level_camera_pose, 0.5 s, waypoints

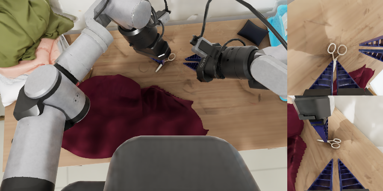R 110 827 322, -69 66 31, 42 0 91, 14. L 30 842 327, 38 92 -10, 81 -38 -45, 9. Camera 862, -3 97 25, 100 3 0
R528707331431566531542500591014 L508710332538592490581462455009

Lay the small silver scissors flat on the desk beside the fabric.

R541698325431566531542501591016 L509712331504600505587499450005
